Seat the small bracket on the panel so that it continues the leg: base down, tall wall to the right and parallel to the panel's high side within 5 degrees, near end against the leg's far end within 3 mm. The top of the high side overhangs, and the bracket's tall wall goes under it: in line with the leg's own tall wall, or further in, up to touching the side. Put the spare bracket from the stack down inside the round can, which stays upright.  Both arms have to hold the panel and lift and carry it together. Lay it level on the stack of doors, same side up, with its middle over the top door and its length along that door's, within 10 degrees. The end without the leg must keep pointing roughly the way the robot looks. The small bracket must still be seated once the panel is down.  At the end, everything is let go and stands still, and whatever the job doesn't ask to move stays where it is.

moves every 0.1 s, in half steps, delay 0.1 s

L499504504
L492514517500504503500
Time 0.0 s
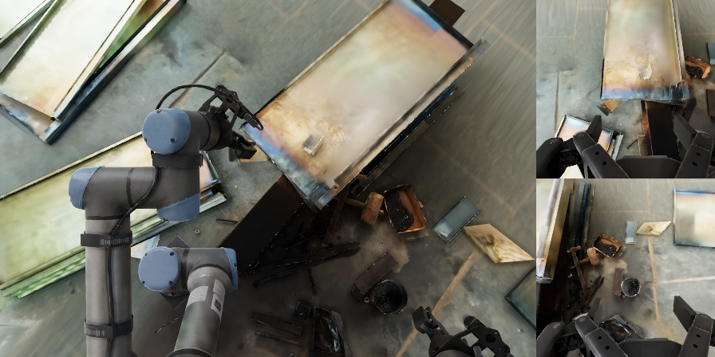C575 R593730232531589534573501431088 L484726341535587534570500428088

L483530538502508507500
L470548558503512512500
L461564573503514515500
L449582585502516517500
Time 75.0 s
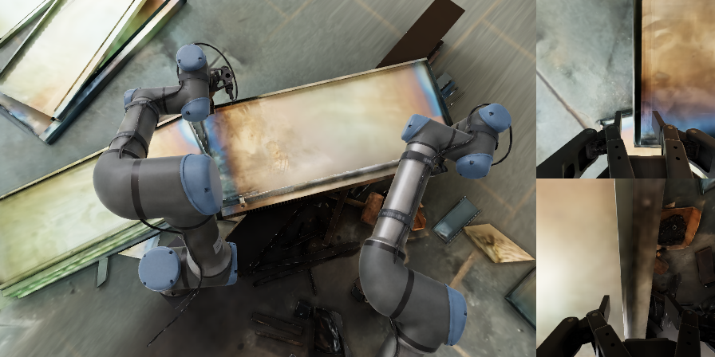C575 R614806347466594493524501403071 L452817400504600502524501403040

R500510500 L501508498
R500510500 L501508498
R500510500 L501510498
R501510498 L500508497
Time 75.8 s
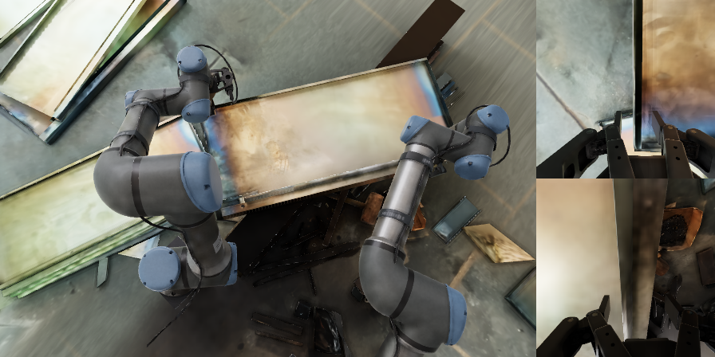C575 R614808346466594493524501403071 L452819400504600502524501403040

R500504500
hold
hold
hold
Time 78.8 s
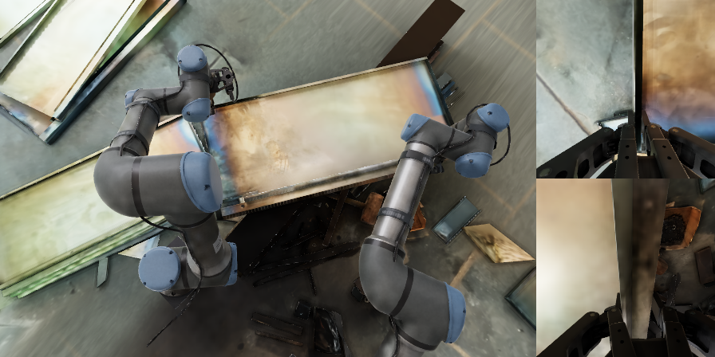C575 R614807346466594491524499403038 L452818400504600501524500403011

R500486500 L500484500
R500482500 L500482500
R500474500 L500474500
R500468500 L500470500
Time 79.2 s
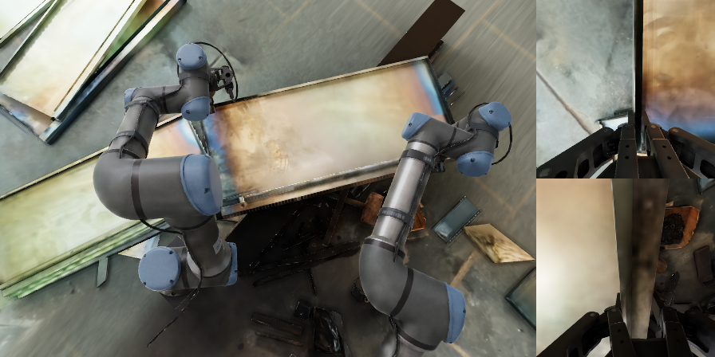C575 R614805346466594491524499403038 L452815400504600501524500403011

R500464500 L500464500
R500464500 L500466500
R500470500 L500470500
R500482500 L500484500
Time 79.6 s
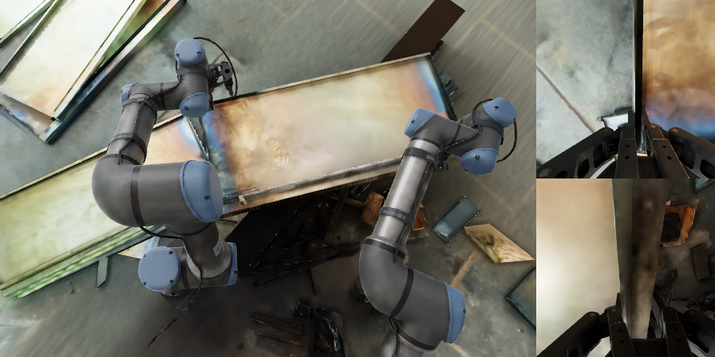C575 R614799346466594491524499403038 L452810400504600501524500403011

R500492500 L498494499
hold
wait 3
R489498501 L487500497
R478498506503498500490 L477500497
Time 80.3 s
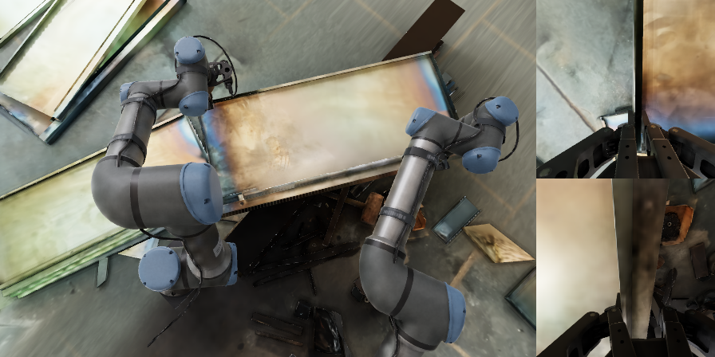C575 R614798346466594491524499403038 L452809400504600501524500403011

R469498507 L467500497
R468492508 L466498499500498500490
R467494507 L464498497
R467494507500498500490 L464500497
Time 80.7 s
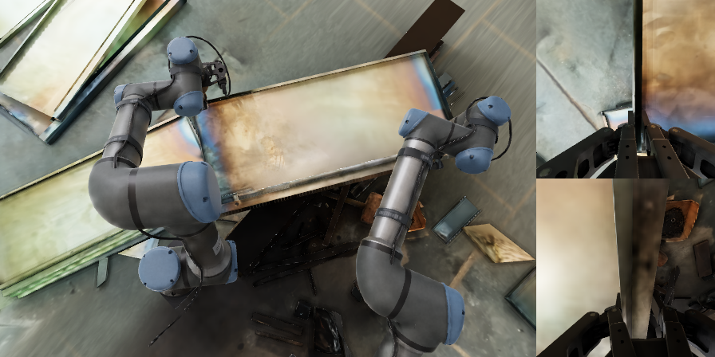C575 R609799347466594491525500403038 L446809400504600501525500403011

R468494508 L465500496500498500490
R475494506 L472500496
R475494506 L472500496
R472494506 L471500498
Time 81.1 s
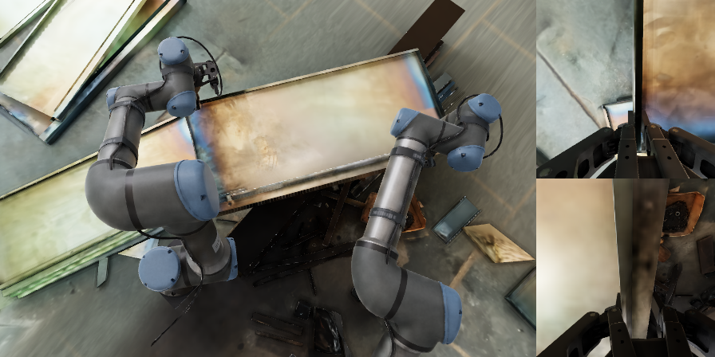C575 R604799348466594491526500403038 L441809399504600501526500403011

R468492508500498500490 L464500497500498500490
R467492507 L466500499
R467494507 L465500496
R468494505 L465500496
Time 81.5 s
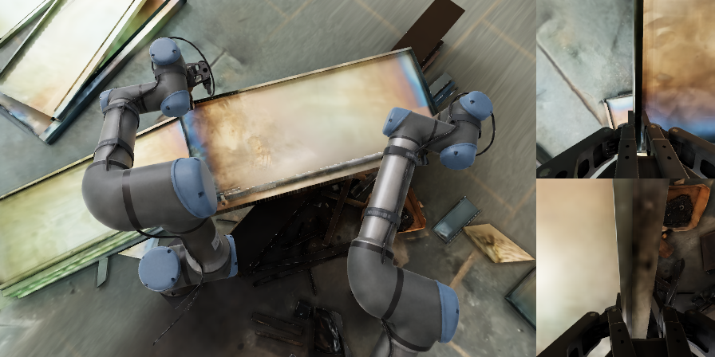C575 R598799350466594490526499404038 L435809399504600501527500404011

R468494508503498500490 L465500496498498499490
R472494506 L470500497
R472494506 L470500497
R469494507 L468500498
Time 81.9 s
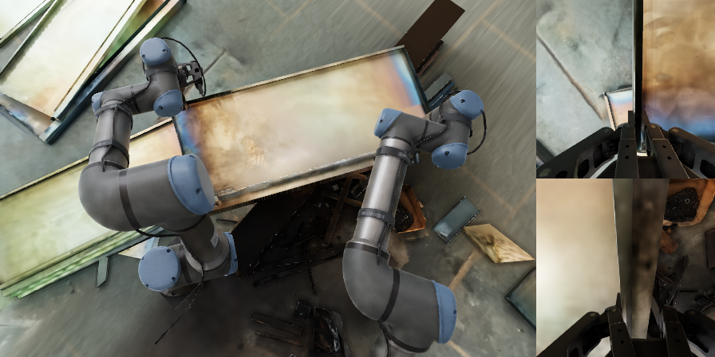C575 R593799351466594490527500404038 L429809399504600501527500404011

R468494508500498500490 L466500499500498500490
R468494508 L467500497
R468494508 L467500497
R467494507 L465500496
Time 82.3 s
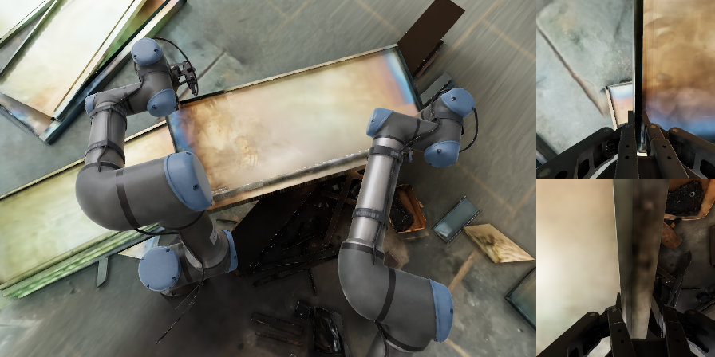C575 R588799352466594490528500404038 L423809399504600501528500404011

R467494507500498500490 L465500496500498500490
R474492505 L472500496
R475494506 L472500496
R474494505 L471500498
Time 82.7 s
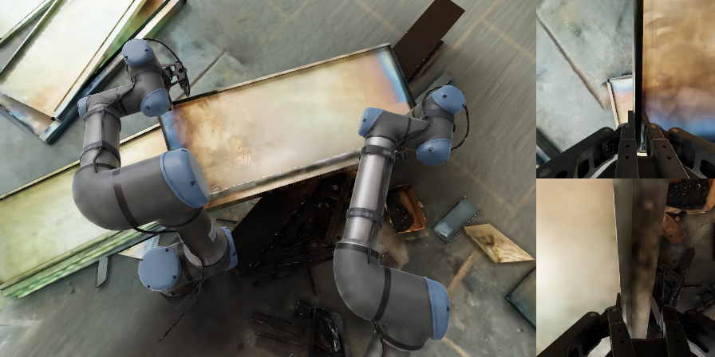C575 R583798353467594489529499404038 L418809398504600501529500404011

R467494507 L465500496
R467494507503498500490 L467500497500498500490
R467494507 L467500497
R467494507 L466500499
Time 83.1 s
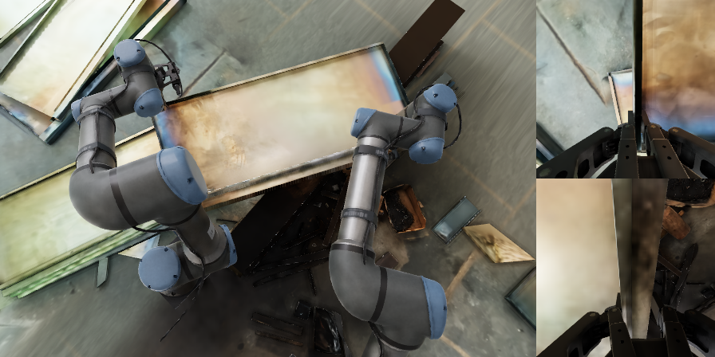C575 R578799354467594490530500404038 L412809398504600501530500405011

R467494507 L466500499
R475494506500498500490 L474502498500498500490
R475494506 L472502496
R472494506 L471502495
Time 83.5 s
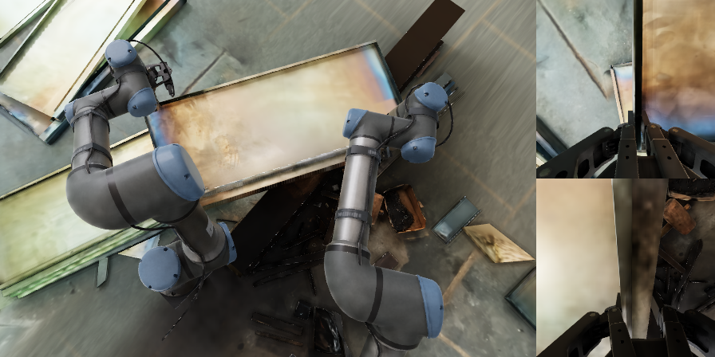C575 R573798355467594489530500405038 L407809398504600501531500405011

R467498507 L465502496
R468494505500498500490 L467502497500498500490
R465494506 L466502499
R465494506 L465502496
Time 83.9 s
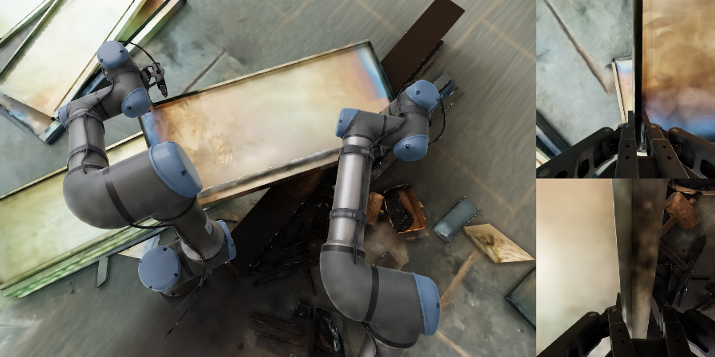C575 R567798356467594488531499405038 L401809397504600501532500405011

R465494506 L465500496
R476494504 L475502496
R475494503502498501490 L474502498498498499490
R474494505 L472502496
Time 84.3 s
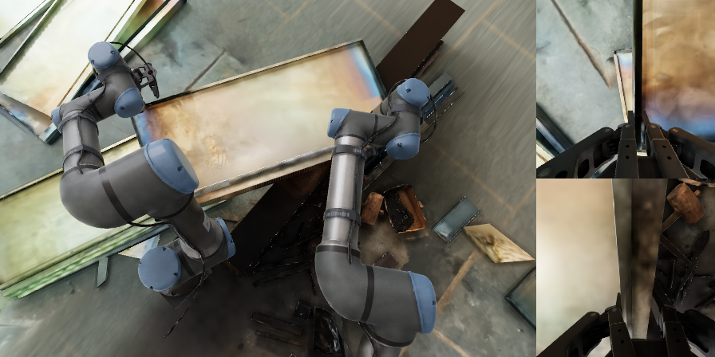C575 R563798357467594488532499405038 L397809397504600501532500405011

R465494506 L465502496
R468496505 L466502494
R468496505500498500490 L466502494500498500490
R468494505 L466502494
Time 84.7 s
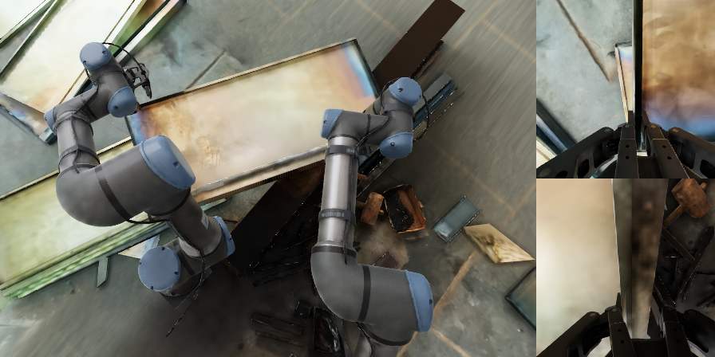C575 R557799358467594488533499405038 L390809396504600501533500406011

R468494505 L467502497
R469498504 L470502497
R469496504503498500490 L470502497500498500490
R469496504 L469502494
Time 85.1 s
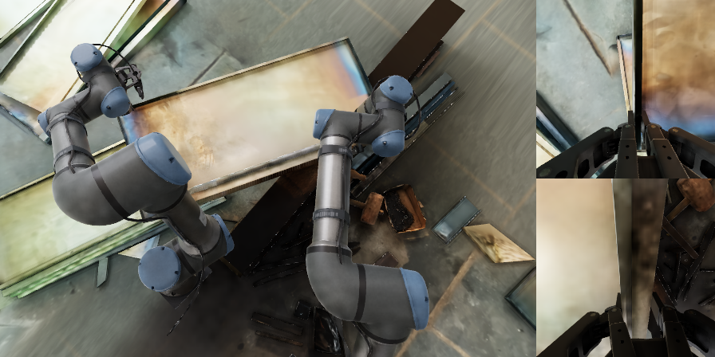C575 R552799358467594487533499406038 L385809395504600501534500406011

R466494504 L466502494
R468496503 L466502494
R468496503500498500490 L466504494498498499490
R466496504 L466504494
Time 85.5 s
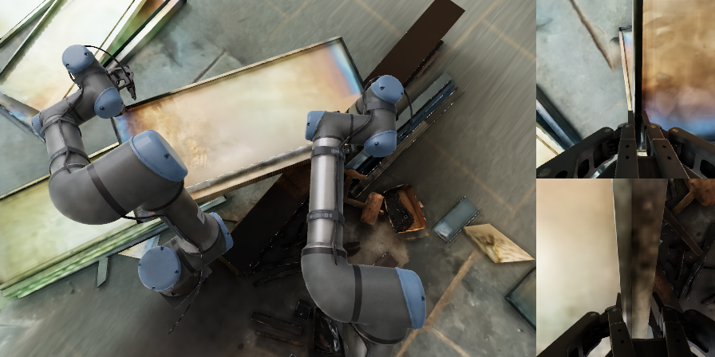C575 R546799359468594488534499406038 L379809395504600501534500406011

R466494504 L465502493
R475496503 L475502493
R476496502502498501490 L475502493500498500490
R475496503 L473504492
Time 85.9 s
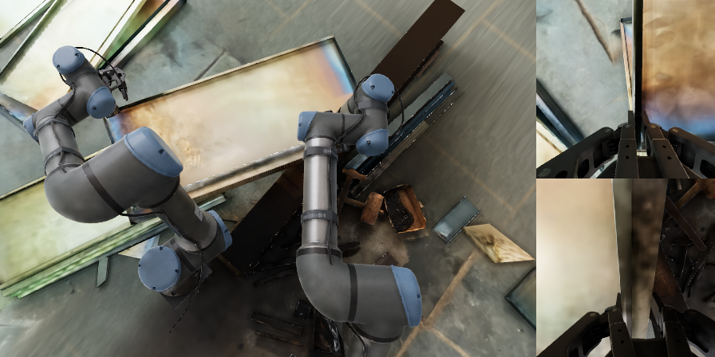C575 R542799359468594487535499406038 L374809394504600501535500406011

R468494505502496501490 L467504490
R468494505 L467502490500498500490
R468494505 L467502490
R469498504500498500490 L467502490500496500490
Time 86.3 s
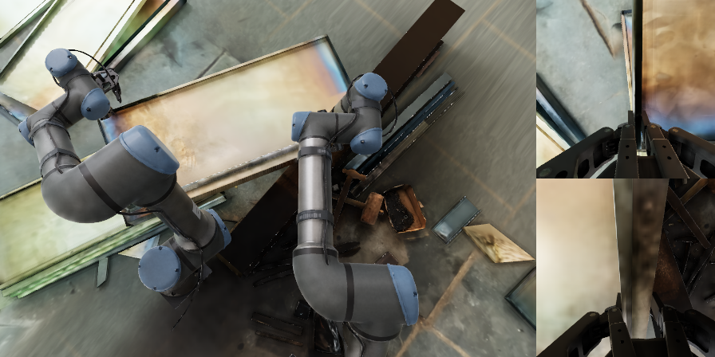C575 R537799360468594487537500407038 L369810392504600501537500407011

R469496504 L467504490
R475496503 L473502492
R472498504500498500490 L472502491
R472498504 L472502491501498498490
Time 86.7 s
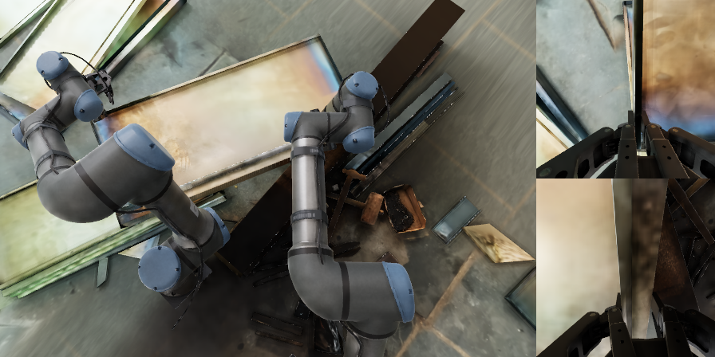C575 R532799361468594486537499407038 L364810390504600501538500407011

R468498503500496500490 L467504487
R469498504 L467504490500496500490
R469500504 L467504490
R469500504502498501490 L467502490
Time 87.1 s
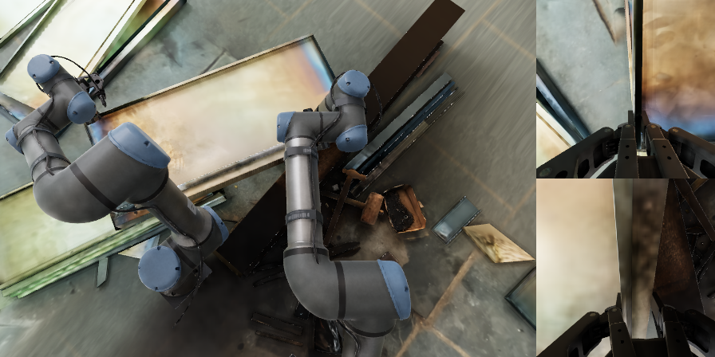C575 R527799361468594486539499408038 L358810388504600501539500408011

R468500503 L467502487501498498490
R474500500500496500490 L475502490
R476498502 L476504492
R476496502 L475504490498498499490
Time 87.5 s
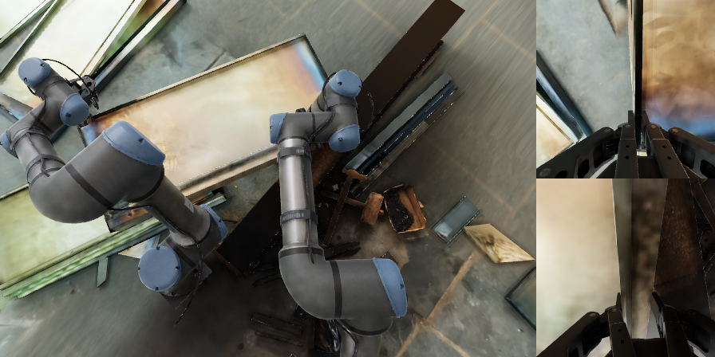C575 R522799362468594485540499409038 L353811387504600502540500408011

R469502501 L467504487
R469502501500498500490 L468504485500496500490
R469500501 L468504485
R469498501502496501490 L470504487
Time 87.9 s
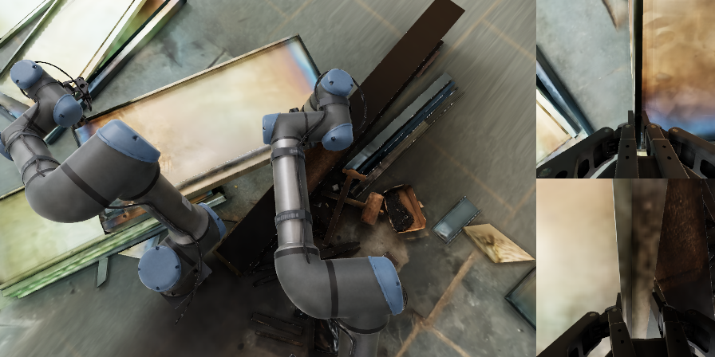C575 R517800362469594485541499409038 L347811384504600502542500409010

R469500501 L469502488500498500490
R476500502 L476502492
R476498502 L476502492
R474498500500498500490 L476504489498498499490
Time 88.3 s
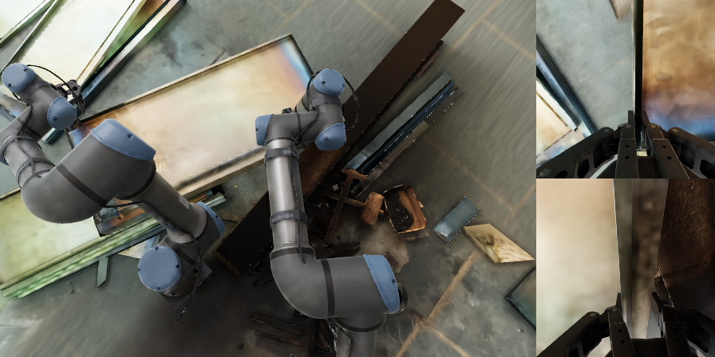C575 R513800362469594485542499409038 L343811383504600502543500410010

R469498501 L468504485
R469498501500496500490 L469504484
R469500501 L469504484500498500490
R469502501 L468504485
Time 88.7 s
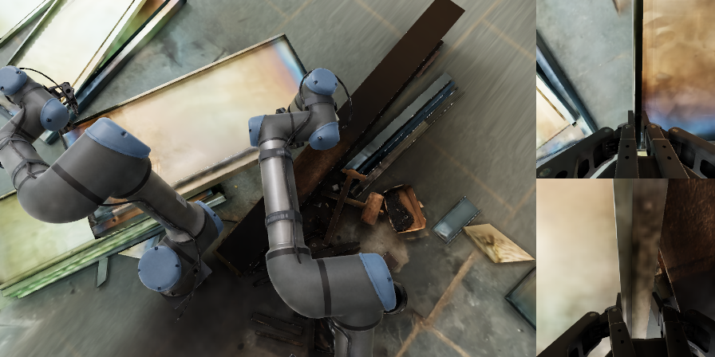C575 R507800362469594484544499410038 L337812380504600501544500410011

R470504500500498500490 L468506485500496500490
R474502500 L473504489
R474504500500496500490 L477506487
R473506502 L474506488500498500490
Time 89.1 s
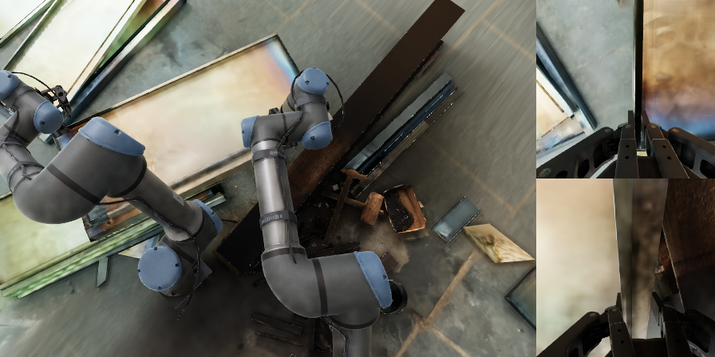C575 R503801362469594484545499411038 L333812378504600502545500411011

R470508502 L469508484
R469506501500498500490 L470508487500496500490
R470506500 L471508485
R470508500500496500490 L471510485
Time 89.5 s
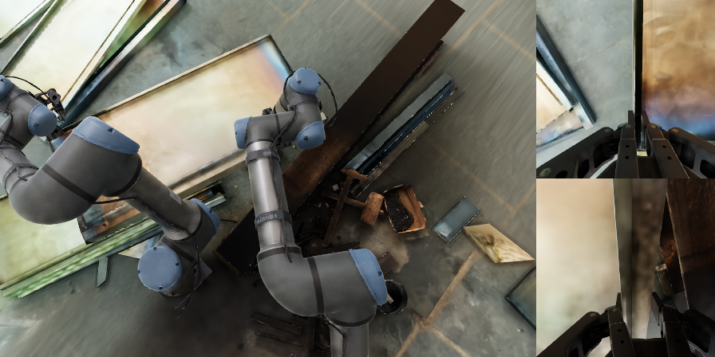C575 R498802362470594483546499411038 L328814376504600501547499412010

R469508501 L469510484501498498490
R476508502 L476508489
R476508502502498501490 L479508488
R479512501 L480512487500498500490
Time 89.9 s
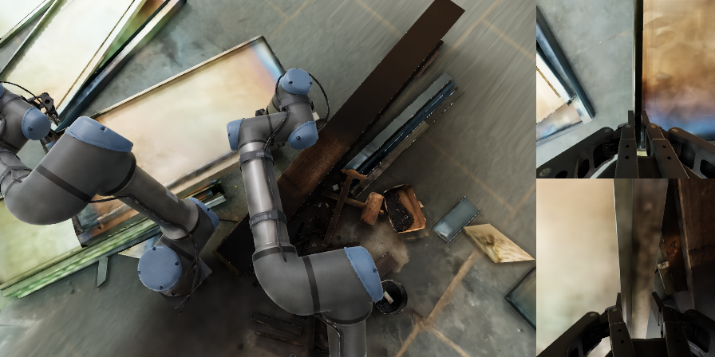C575 R494803362470594483548499412038 L323815373504600502548500412010

R472516501500496500490 L473516482
R473516502 L473518482500496500490
R473516502 L473518482
R474514500500496500490 L475516486500496500490
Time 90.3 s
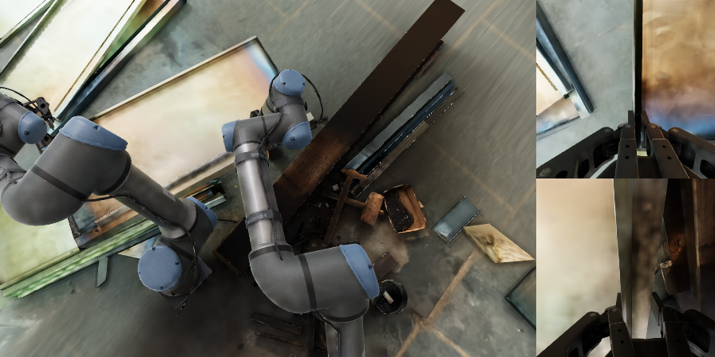C575 R489806363471594482549499413038 L318818370504600502550500413010

R473514499 L474516485
R480512500 L481512488
R480514500 L482516491
R481520498 L483520492
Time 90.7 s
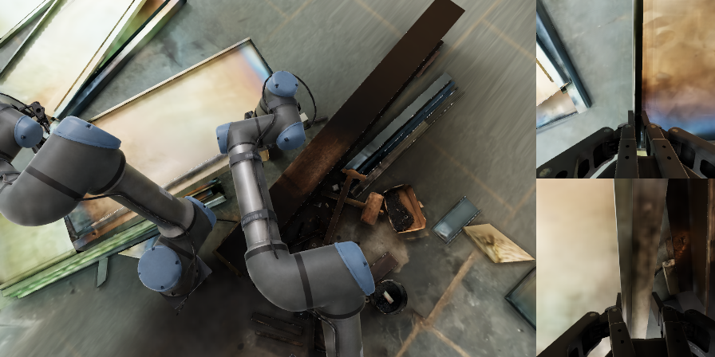C575 R486808363471594482550499414038 L315820368504600502551500414010

R476526494 L479526491500498500490
R476526494 L479526491
R476526494499498502490 L479526491
R476526494 L479526491
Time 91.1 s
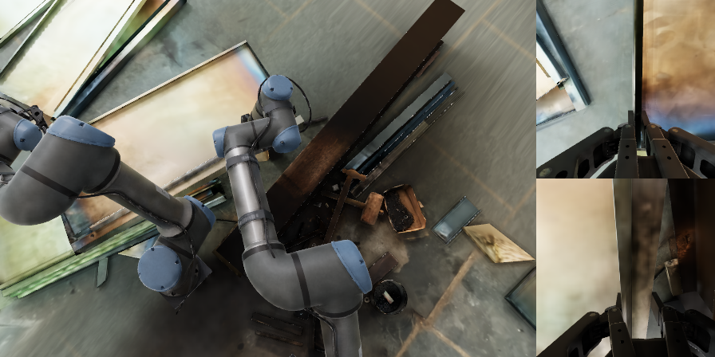C575 R482812362471594482551499414038 L311824367504600502551500414010

R476526494 L479526491
R481522495 L483522492
R484524495 L485524493
R486526495 L489526494
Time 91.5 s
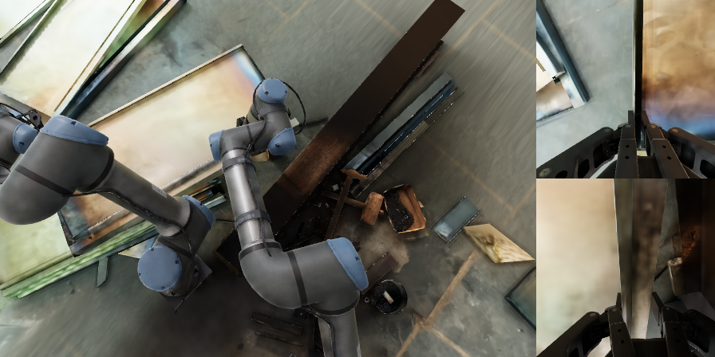C575 R479816361471594481551499414038 L308828365504600502551500414010

R486532495 L489532494
R486532495 L489532494
R488532493 L488534493
R488532493 L489534491
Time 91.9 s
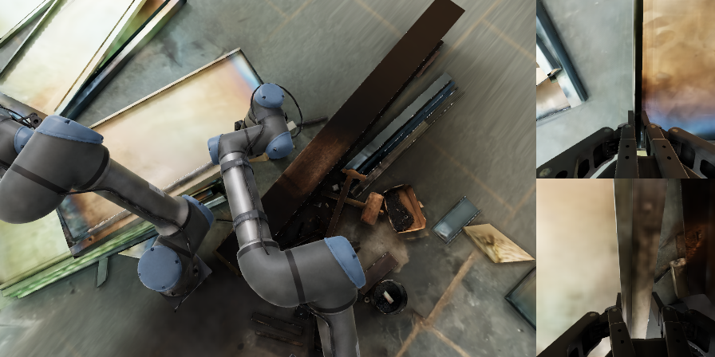C575 R477822360471594481551499414038 L306834365504600502551500414010

R486532495 L488532493
R488526496 L491524495
R491526495 L494526495
R494528495 L496528495
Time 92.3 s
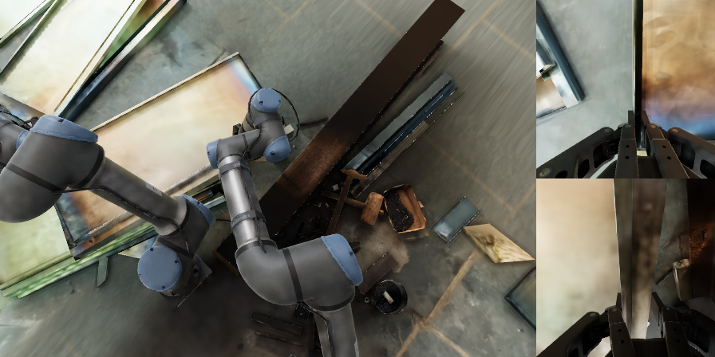C575 R476827360471594481551499414038 L304839364504600502551500414010

R494534495 L495534494
R495534494 L496534495
R492534494 L495534494
R495534494 L496536495
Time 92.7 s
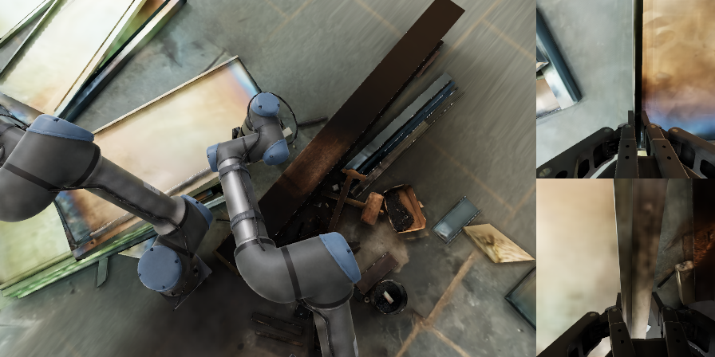C575 R475832359471594482551499414038 L304844363504600502551500414010

R494534495 L495536494
R495528494 L496528495
R494526495 L496526495
R496526495 L496526495
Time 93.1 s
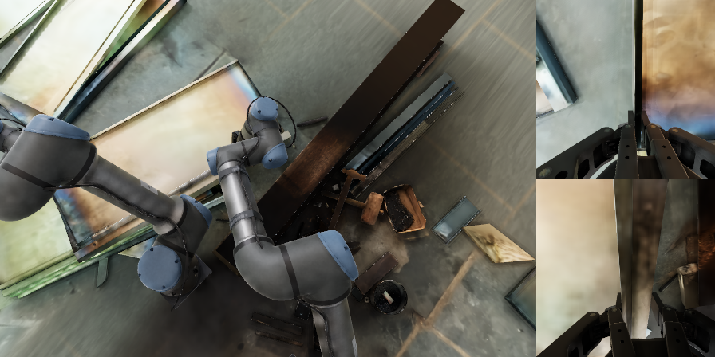C575 R474837358470594481551499414038 L303849363504600502551500414010

R495530496 L496530495
R496526495 L496528495
R495524496 L498524496
R496522495 L498522496
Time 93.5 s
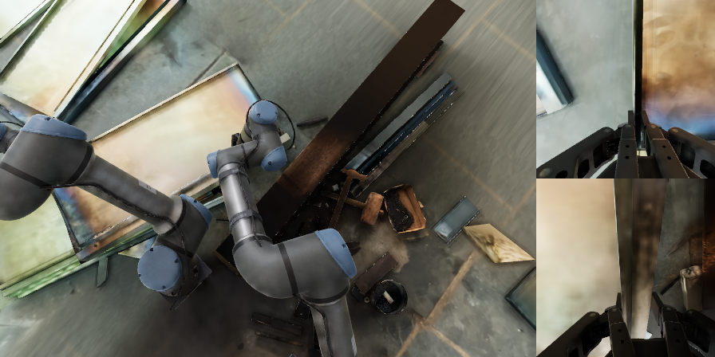C575 R474842358471594481551499414038 L302854362504600502551500414010

R497520498 L498518496
R496518495 L498518496
R497516498 L498516496
R497514498 L498516496
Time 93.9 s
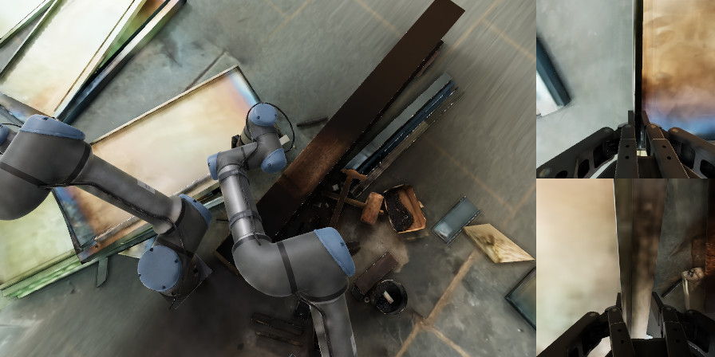C575 R473845357470594481551499414038 L302857362504600502551500414010

R497514498 L500514497
R497512498 L500512497
R497512498 L500510497
R497510498 L500510497
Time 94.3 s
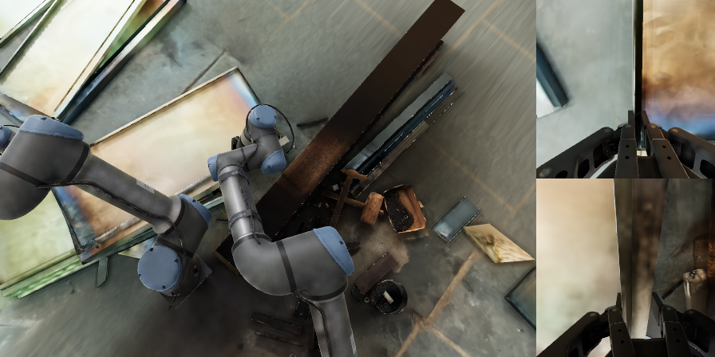C575 R473847357470594481551499414038 L302859361504600502551500414010

R498508496 L500510497
R498508496 L500508497
R497508498 L500508497
R498508499 L500506497
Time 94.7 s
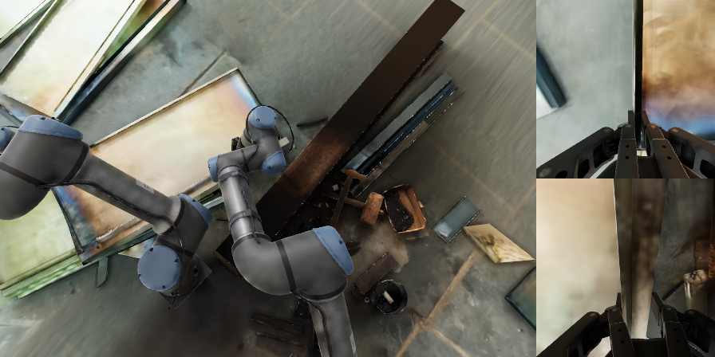C575 R473848357471594481551499414038 L302860361504600502551500414010

R498508499 L500508497
R498506499 L501508498
R498508499 L501508498
R498510499 L501508498
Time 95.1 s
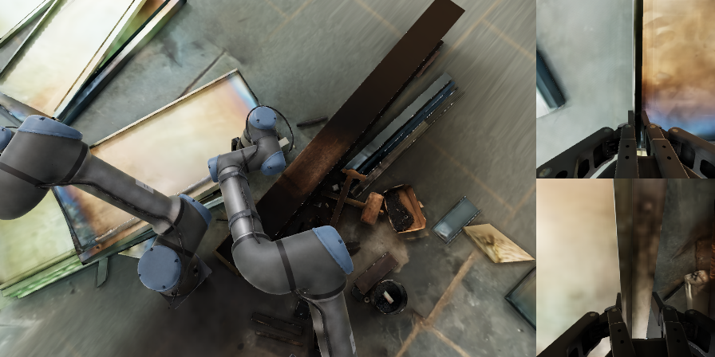C575 R473849357470594482551499414038 L302861361504600502551500414010

R500512497 L501508498
R498512496 L501508498
R499514494 L501508498
R499516494 L501508498
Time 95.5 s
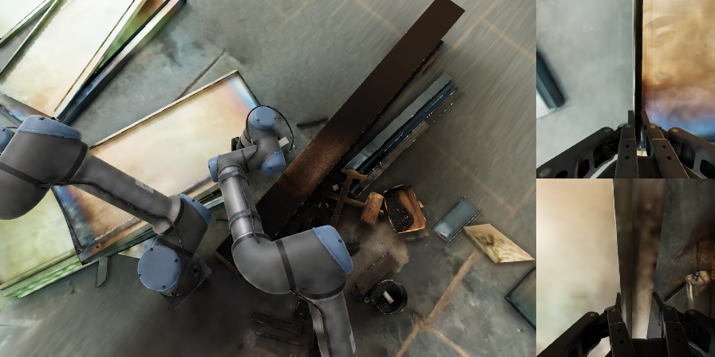C575 R473849358470594482551500414039 L302862361503600502551500414010

R499516494 L501508498
R501516493 L501506498
R501516493 L501506498
R502516491 L504506498
R502516491 L504506498
R502516491 L504506498
R502516491 L504506498
R502516491 L504506498
R502516491 L504506498
R502516491 L504506498
R502516491 L504506498
R502516491 L504506498
R502516491 L504506498
R502516491 L504506498
R502516491498500499532 L504506498500500497530
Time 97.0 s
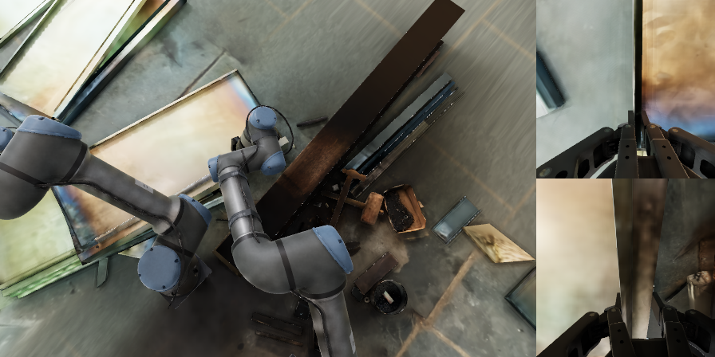C575 R472849358470594483551500414039 L301862361503600502551500414010

R502516491498500499532 L504506498500500497530
R502516491498500499532 L504506498500500497530
R501512493498498499526 L505506496500500497520
R499510494498498499514 L504504498500500497507
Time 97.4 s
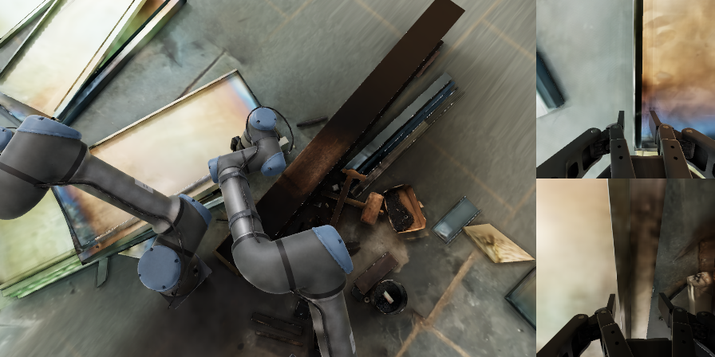C575 R473850358470594483551500414068 L301863361504600502551500414040

R499506494 L504502498
R498504496
hold
hold
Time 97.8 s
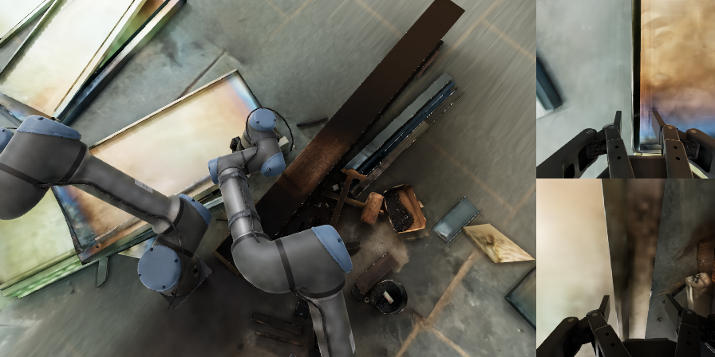C575 R473851357471594482552500414070 L302863361505600502551499414040

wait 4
R500488500 L499488502
R500476503 L499478502
R500464503 L497468500
R499462504 L496466502500500503500
R499462504 L496466502
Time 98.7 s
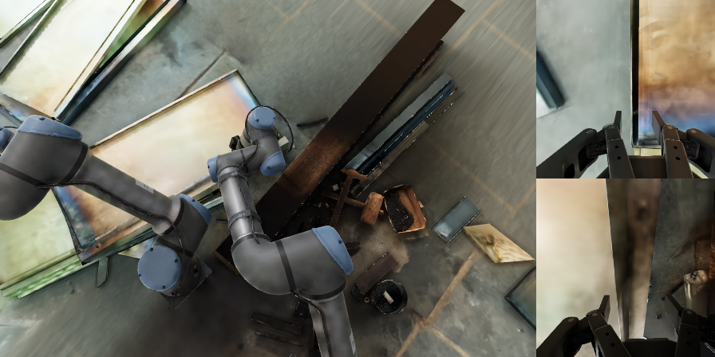C575 R473847357471594481552499414070 L302859361505600502551499414040

R499462504 L499466502
R499468504 L500472500
R500468503 L499470502
R499466504 L499470502
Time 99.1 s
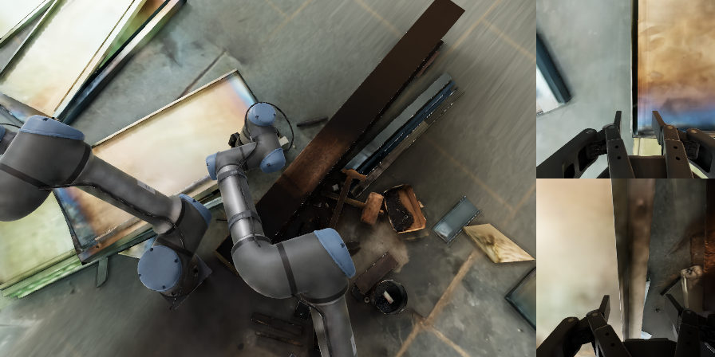C575 R473842357471594481552499414070 L302854361504600502551499414040

R499462504502502501500 L499466502
R499462504 L498466503
R500462503 L498466503
R502462501 L498466503
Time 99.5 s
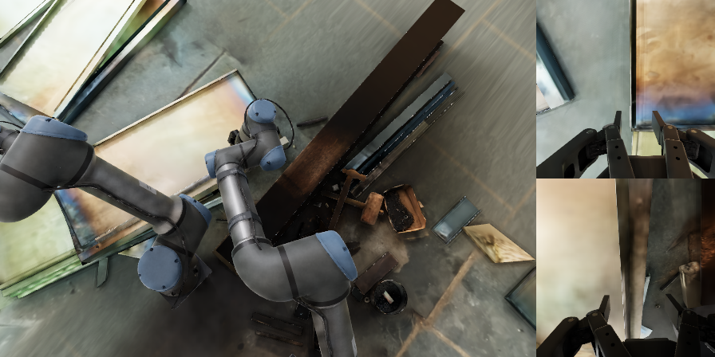C575 R472836357470594482551500414070 L302848361504600502551499414040

R502468504 L499472502
R500480503 L499482502
R500490503 L499492502
R500494503 L497496500
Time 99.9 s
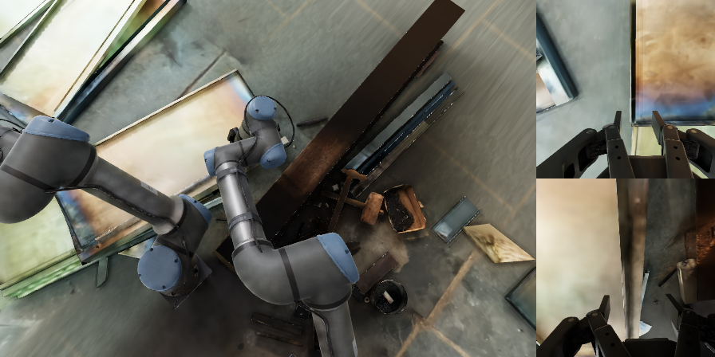C575 R472832358470594482551500414070 L302845361504600502551499414040

R500496503 L497496500
L499496502
hold
hold
